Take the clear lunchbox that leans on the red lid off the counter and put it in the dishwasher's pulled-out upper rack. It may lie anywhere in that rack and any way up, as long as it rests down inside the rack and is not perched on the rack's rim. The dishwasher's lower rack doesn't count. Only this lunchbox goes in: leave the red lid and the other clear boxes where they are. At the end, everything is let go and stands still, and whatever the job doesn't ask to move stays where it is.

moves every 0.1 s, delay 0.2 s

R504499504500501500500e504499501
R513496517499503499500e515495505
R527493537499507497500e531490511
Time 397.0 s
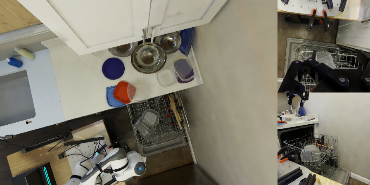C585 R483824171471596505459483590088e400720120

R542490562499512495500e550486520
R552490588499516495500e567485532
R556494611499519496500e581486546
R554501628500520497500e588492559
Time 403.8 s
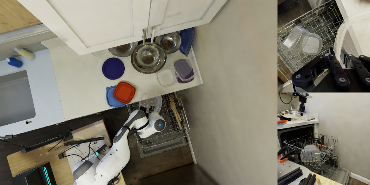C585 R527836236487598517526486596019e449724155

R513500463495514500490
R514504463495515500490
R516507464495516500490
R520511461494518500490
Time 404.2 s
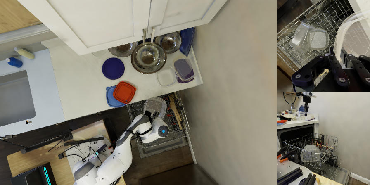C585 R533837225488598516539490592019e450723153

R517509469495514499490
R519515470495514499490
R520521471495515499490
R523526469494518499490
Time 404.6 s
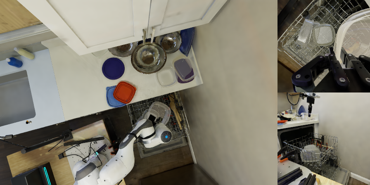C585 R538840216489598514551494586019e452724152

R519522475495514499490
R519526476495514499490
R519529477495515498490
R520533476494517498490
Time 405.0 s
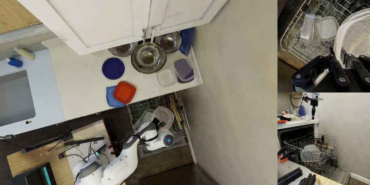C585 R543847208491599512562497578019e455726153

R516528480495514499490
R516531482495515499490
R516534483495516499490
R518539483495517499490
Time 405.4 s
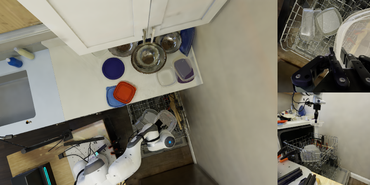C585 R547855203492599509571499570019e459728155

R515532487496514499490
R515535490496514499490
R515537493497515499490
R516541495497517499490
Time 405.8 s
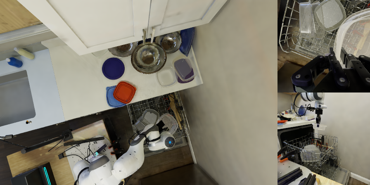C585 R551867197494600505580502560019e465733159

R515534497497514499490
R515536498497514499490
R515539500497515499490
R514543501497517499490
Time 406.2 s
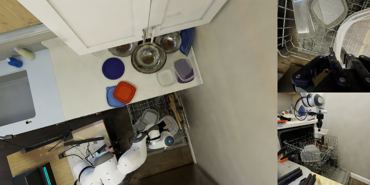C585 R553879195494600503587503549019e470738163

R513536501497514499490
R512538502497513499490
R512540504497512499490
R512544505497512498490
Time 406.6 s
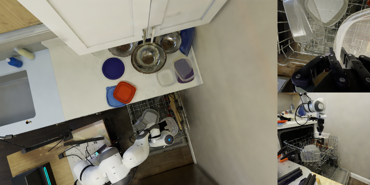C585 R554891193494600501593505538019e475746167

R512536505497510498490
R511538504498508498490
R511538504499506499490
R511538504499504499490
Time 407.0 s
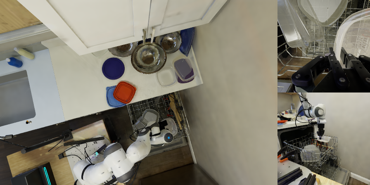C585 R555903193494600499595506530019e480754171

R510528504500503499490
R510525505500503498490
R510521505501503498490
R509519505501503499490
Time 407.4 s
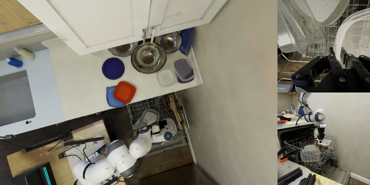C585 R555912193494600498596506528019e483760173

R508517504
R508513504
R508511504
R508510505
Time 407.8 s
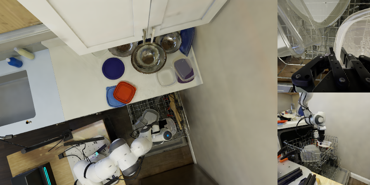C585 R556918193494600498596506527019e485765174

R507509505
R507510505
R506507504
R506506504
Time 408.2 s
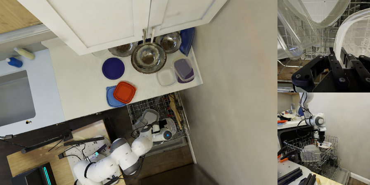C585 R556920193494600498596506527019e486768175

R506505504
R506503504
R506502504
R505501504
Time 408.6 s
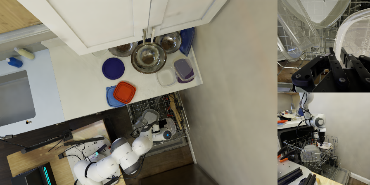C585 R557922193494600498596506527019e486769175

R505501503
R504501503
R504501503
R504501503
R503500502
R502500502
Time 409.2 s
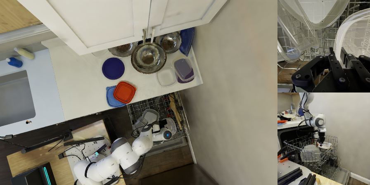C585 R557923193495600499596506527019e487770175

hold
hold
hold
hold
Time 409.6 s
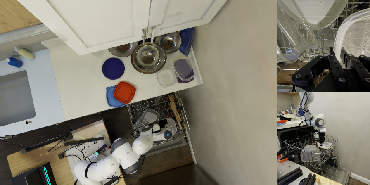C585 R558923194495600499596505526019e487770175

hold
R500500500500500500530
R500500500500500500530
R500488500500500500532
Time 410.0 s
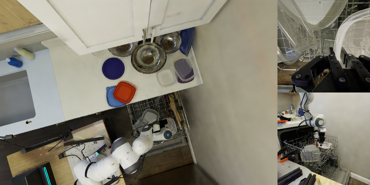C585 R558923194495600499597505526019e487770175

R501476500500500500523
R500457500500500500524
R497440498500500501516
R490427495499499502524
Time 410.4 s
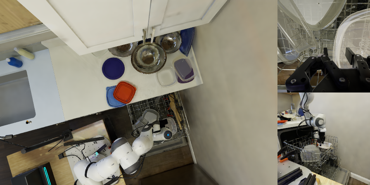C585 R560920195497600500597503525053e486767174

R482421492498499503516
R477427490497499503526
R474435489497499503517
R475456489497499503509
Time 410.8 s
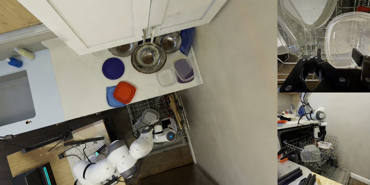C585 R562901196497600502597502525079e481757172

R478475489497499503500
R481488489497499502500
R484495489497499502500
R487496490497499502500
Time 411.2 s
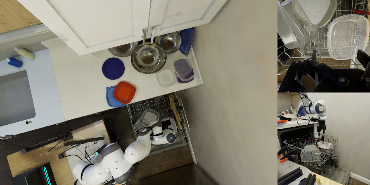C585 R559891196497600502597503525088e476749170

R489495492497499501500
R491493494497499501500
R493493497
R495495498
